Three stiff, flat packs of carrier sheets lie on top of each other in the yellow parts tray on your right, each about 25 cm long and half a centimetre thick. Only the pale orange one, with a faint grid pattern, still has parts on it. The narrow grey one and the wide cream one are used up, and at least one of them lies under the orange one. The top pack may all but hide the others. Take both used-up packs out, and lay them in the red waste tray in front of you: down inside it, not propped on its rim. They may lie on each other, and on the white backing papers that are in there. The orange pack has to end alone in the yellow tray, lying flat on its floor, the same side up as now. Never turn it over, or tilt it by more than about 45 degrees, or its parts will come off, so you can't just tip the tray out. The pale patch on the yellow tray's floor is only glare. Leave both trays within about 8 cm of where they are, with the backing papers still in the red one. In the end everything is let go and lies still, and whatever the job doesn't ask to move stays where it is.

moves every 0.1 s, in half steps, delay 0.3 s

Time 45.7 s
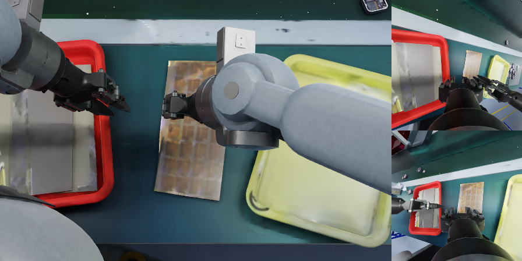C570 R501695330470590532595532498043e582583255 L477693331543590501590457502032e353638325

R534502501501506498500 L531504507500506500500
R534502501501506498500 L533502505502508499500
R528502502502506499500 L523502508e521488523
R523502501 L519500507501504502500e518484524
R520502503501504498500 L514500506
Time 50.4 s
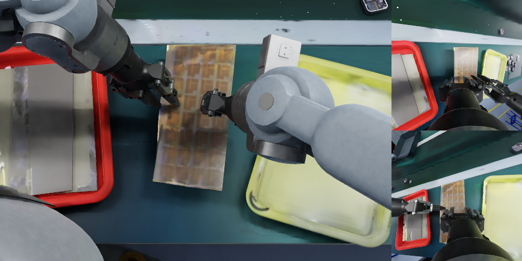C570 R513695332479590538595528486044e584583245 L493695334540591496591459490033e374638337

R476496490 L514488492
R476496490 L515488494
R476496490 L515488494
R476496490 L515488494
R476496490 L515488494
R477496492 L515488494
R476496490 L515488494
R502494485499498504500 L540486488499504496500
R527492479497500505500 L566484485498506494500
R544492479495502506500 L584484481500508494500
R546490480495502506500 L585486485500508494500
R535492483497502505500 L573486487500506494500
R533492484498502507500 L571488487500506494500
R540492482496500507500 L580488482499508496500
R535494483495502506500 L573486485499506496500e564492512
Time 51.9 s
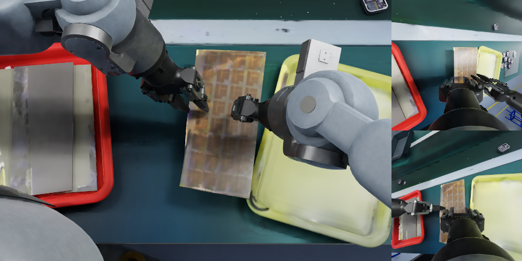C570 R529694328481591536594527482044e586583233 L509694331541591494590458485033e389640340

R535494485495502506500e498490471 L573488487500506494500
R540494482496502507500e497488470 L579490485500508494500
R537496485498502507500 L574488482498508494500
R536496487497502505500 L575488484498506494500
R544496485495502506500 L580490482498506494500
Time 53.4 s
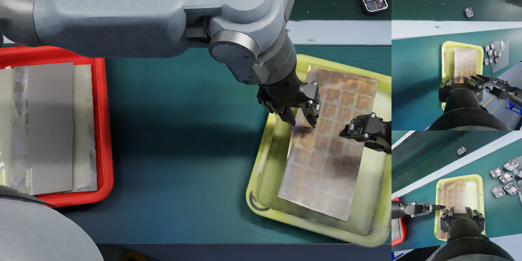C570 R572697317481594529591528469044e584576221 L553696325542590488586456473033e429636338

R484546494 L508542483
R484534494 L506528484
R489520499e495482541 L503514489
R493514498e494476542 L500510492
R499504496 L498502494
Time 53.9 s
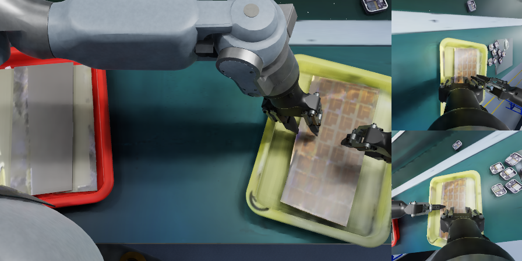C570 R572707317480594529591529469044e584572230 L553705324543589487585455473033e430638336

R505500494 L494498493
R507474496 L491474497
R511450495e488460489 L489450499
R512424499500500500512e482442482 L490418503500500500510
R513410496500498500512 L488402503502500499510
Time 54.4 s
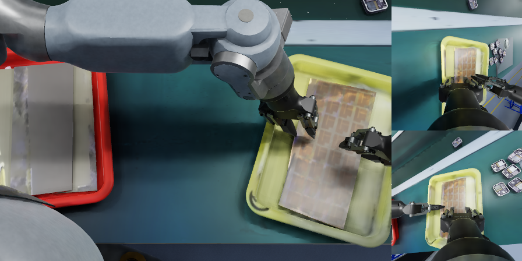C570 R573704316479593529590530470043e583567232 L552704324543589486585454473032e428637337

R504406501500500500540 L504392499501502498540
R496408507502500499540e473434485 L519390492501502498540
R492446507502498499540e478448504 L519432494501500498540
R498484501500498500522 L510476497499502498535
R495506491499500502510 L496502501498500501523
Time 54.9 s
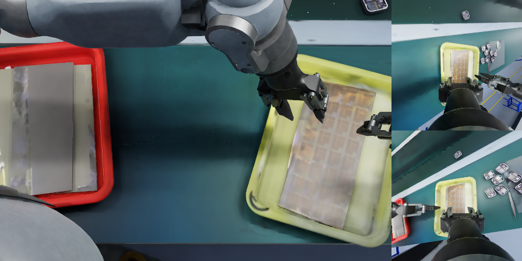C570 R575685316479593529590530469081e580559226 L551682324543589486585455473069e428632341

R498504494 L498502501500500500512
R499502496
hold
hold
hold
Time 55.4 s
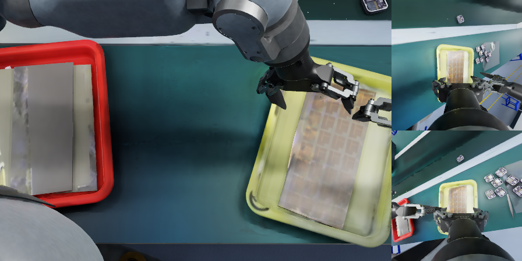C570 R575682317479593529591530470102e577554227 L552679324544589486585454473103e430630341

hold
hold
hold
hold
hold
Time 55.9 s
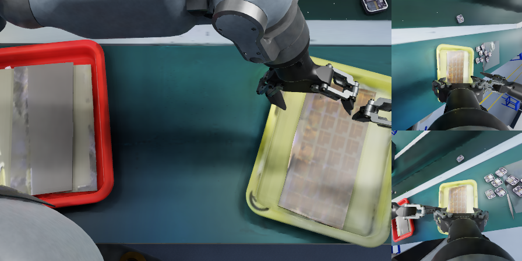C570 R575682316479593529591530470102e577554227 L552679323544589486584454473103e430630341

hold
hold
hold
hold
hold
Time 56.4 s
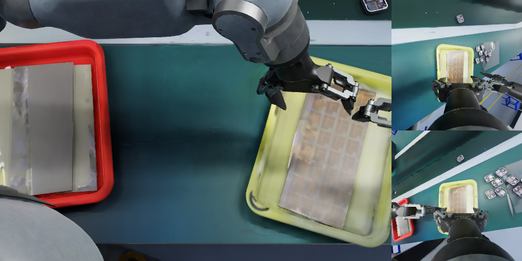C570 R575682316479593529591530470102e578554227 L552679323544589486584454472103e430630341

hold
hold
hold
hold
hold
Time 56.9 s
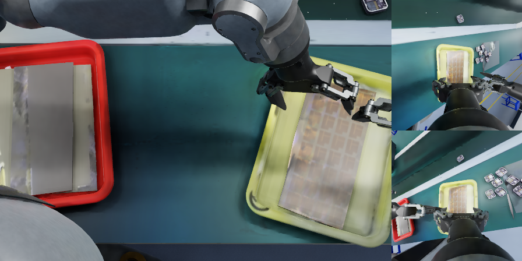C570 R575682316479593529591530470102e578554227 L552679323544589486584454472103e430630341

done
